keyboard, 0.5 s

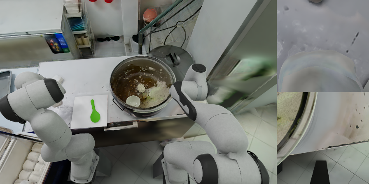R 304 901 498, 0 100 -1, 100 0 -4, 46. L -593 1089 557, 0 100 -1, 83 0 56, 64. Camera 1478, 2 86 50, 100 -2 0

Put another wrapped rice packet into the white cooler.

L> a24 r10 s69 q7 x5
